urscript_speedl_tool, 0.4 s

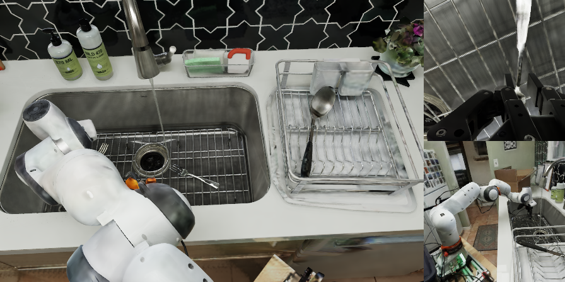R -424 944 513, 1 99 10, -93 -3 37, 23. Camera 764, -1 84 54, 100 1 0

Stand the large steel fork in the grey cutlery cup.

speedl(in_tool([0.000, 0.002, 0.024, 0.00, 0.00, 0.00]), a=5)
rq_move(186)
